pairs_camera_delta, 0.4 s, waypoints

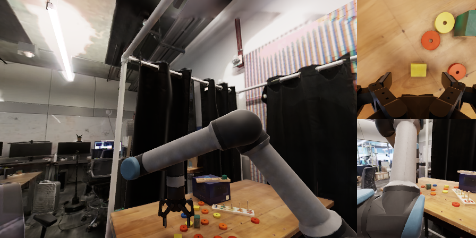R -7 430 585, 3 99 -14, 100 -3 -3, 83. Camera 392, -2 -99 14

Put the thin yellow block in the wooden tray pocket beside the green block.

position x=+2 y=+10 z=-1 grip=-20
